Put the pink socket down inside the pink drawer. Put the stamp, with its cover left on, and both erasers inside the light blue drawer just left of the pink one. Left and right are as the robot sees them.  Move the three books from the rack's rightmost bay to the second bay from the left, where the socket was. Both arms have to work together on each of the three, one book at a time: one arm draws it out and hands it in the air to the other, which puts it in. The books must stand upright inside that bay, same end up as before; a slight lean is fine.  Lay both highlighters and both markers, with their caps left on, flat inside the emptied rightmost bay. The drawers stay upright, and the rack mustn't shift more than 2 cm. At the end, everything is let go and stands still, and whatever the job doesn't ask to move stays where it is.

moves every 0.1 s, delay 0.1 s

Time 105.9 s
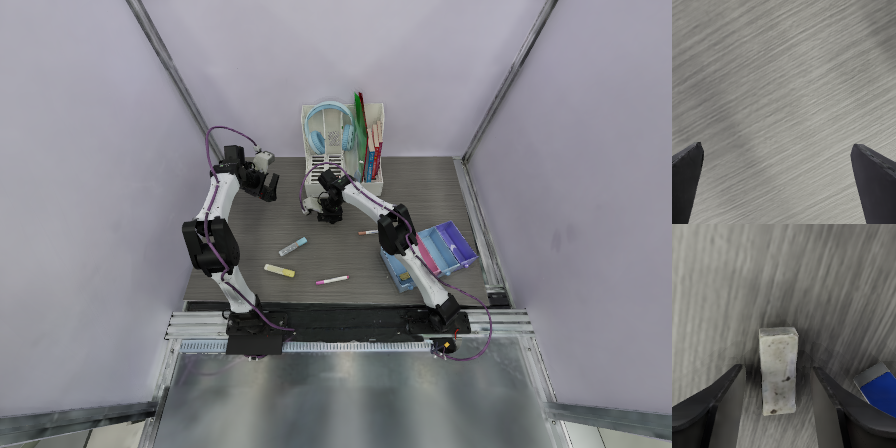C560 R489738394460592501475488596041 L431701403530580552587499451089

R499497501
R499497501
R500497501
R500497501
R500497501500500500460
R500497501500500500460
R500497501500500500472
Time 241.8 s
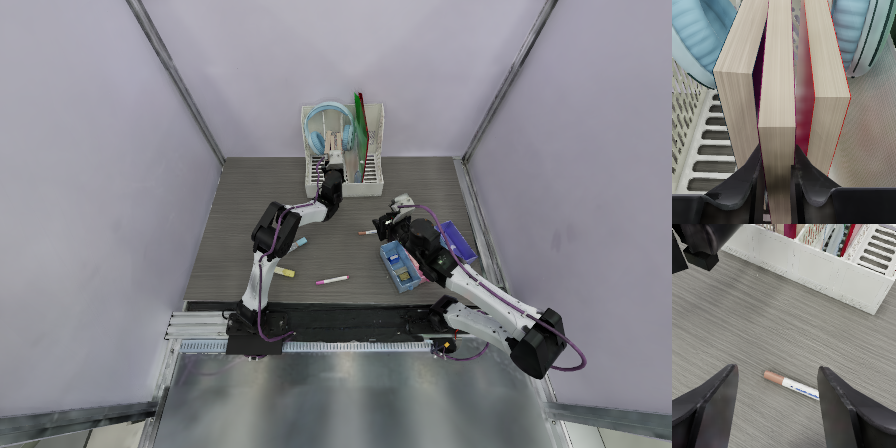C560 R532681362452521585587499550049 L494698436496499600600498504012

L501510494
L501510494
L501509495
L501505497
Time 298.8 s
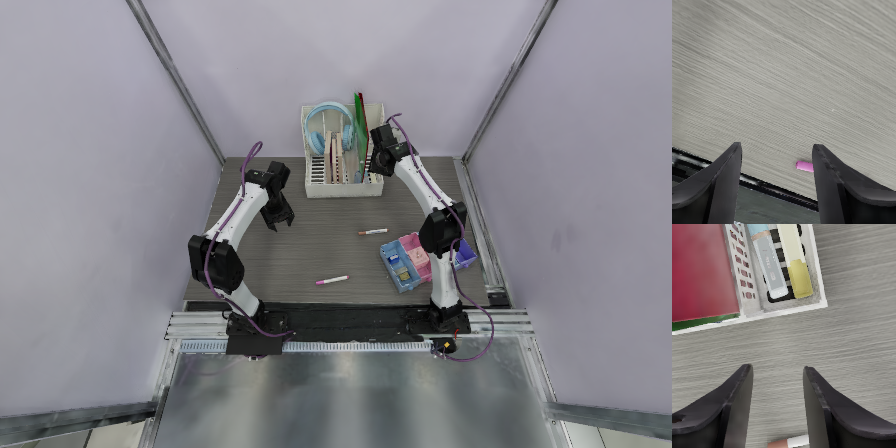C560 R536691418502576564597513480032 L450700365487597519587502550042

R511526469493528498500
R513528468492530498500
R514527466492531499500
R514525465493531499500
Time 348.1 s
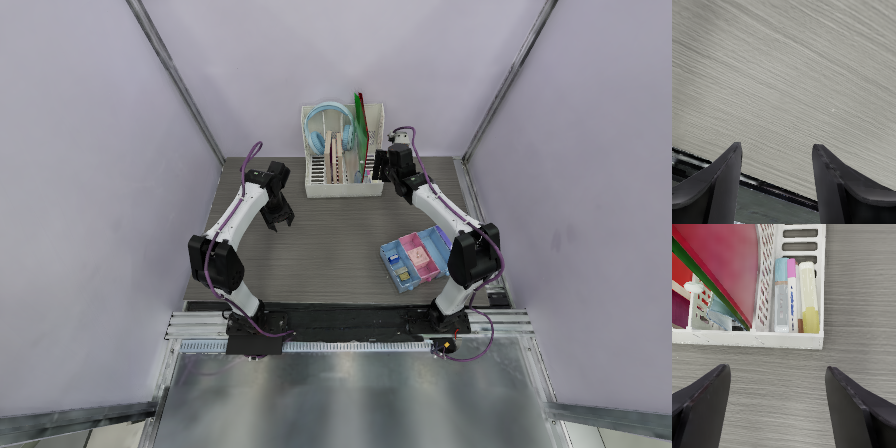C560 R539682413486548587599515508058 L450700365487597519587502550042

R503509481496500499500
R502510485496500500500
R501513487495500499511
R500513489495500499511
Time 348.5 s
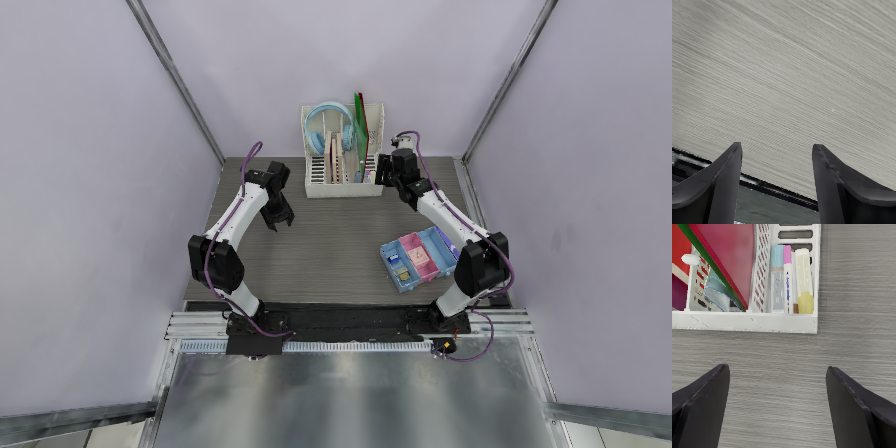C560 R541681407486548586599514508059 L450700365487597519587502550042

R500514490495500499508
R500514489494500499500
R500514490494500499500
R499514493494501499500
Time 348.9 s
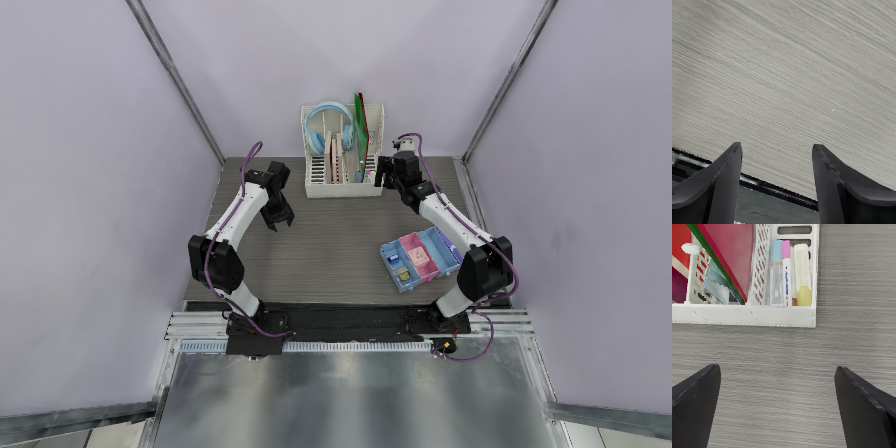C560 R541681404486548587599514508070 L450700365487597519587502550042

R498516495494500499500
R498517496494500499500
R498517497494500499500
R498517497494500499500
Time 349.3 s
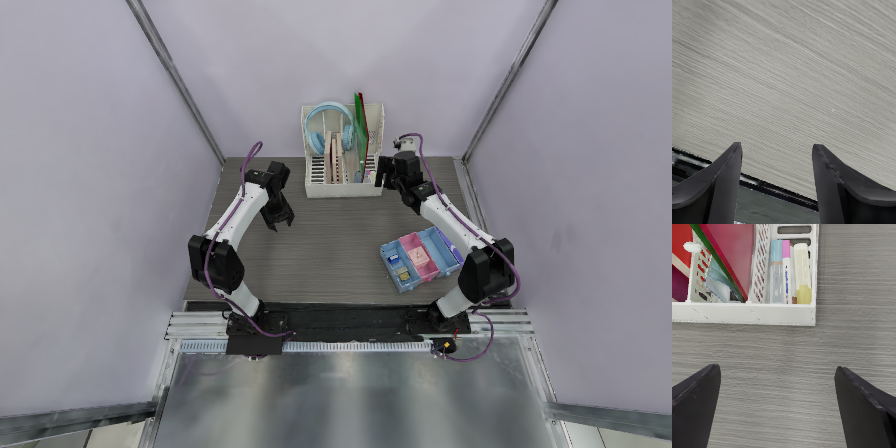C560 R542680403486548587599514508070 L450700365487597519587502550042

R498515498495500499500
R498513499496500499500
R499512500497500499500
R499510501
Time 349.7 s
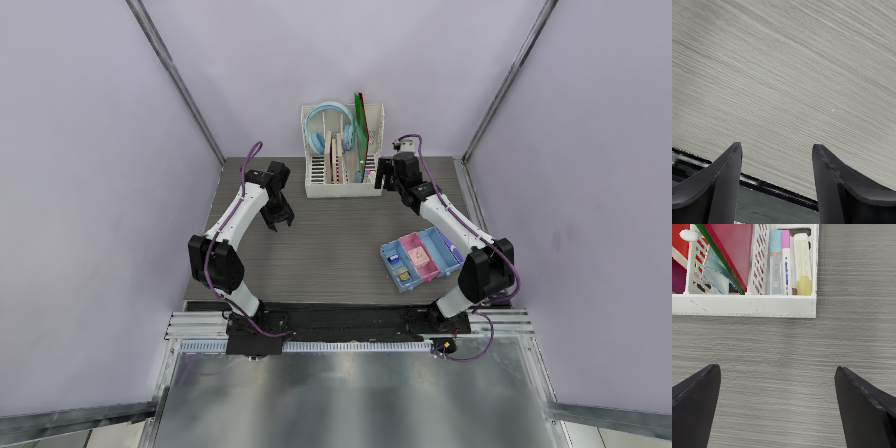C560 R541681402486550585599515507070 L450700365487597519587502550042

R499509501
R499505502
hold
R500498501
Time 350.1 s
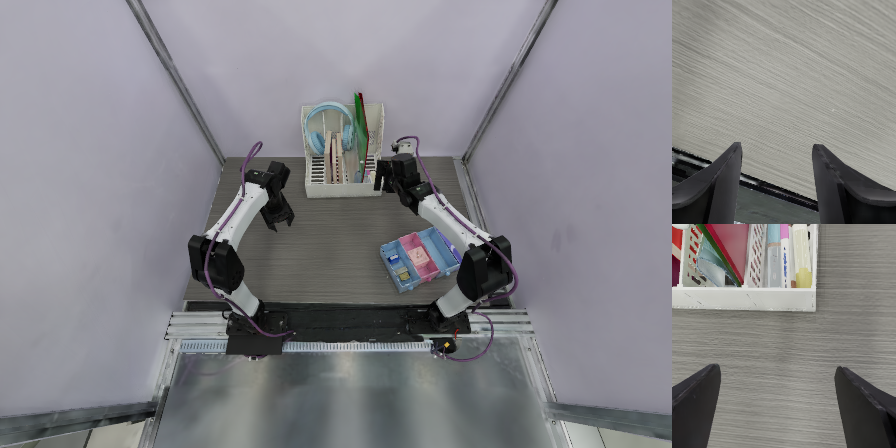C560 R541684402487553584599514507070 L450700365487597519587502550042

R500497501
R501497501
R500497501
R500497501
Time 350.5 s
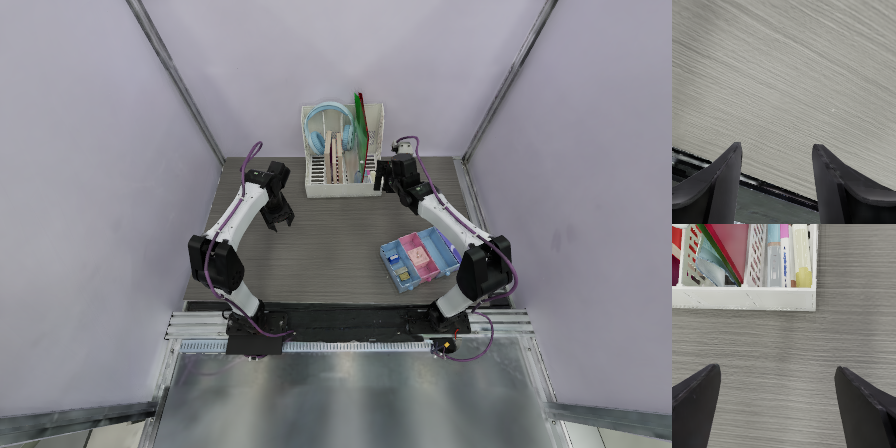C560 R541685402487553584599514507070 L450700365487597519587502550042

R500497501
R500498501
R500497501
R500497500
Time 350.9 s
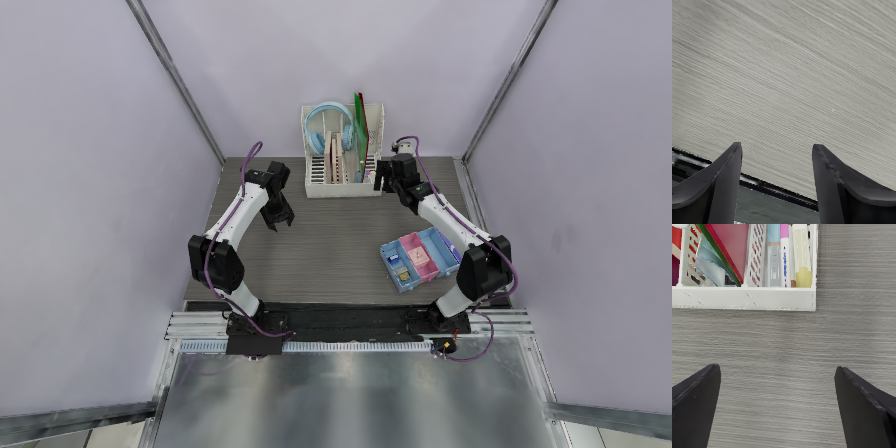C560 R541685402487553584599514507070 L450700365487597519587502550042

R500497501
R500498501
R500498500
R500498500
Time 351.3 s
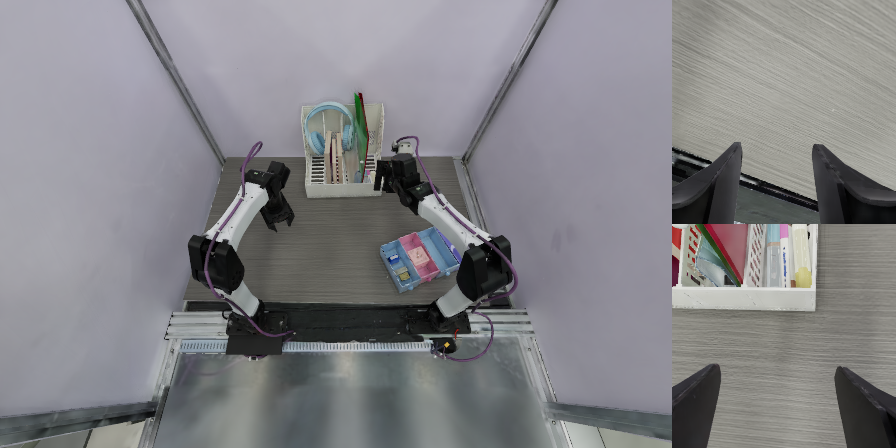C560 R541685403487553584599514507070 L450700365487597519587502550042

R500498500
R500498500
R500498500
R500498500
R500498500
R500498500
done
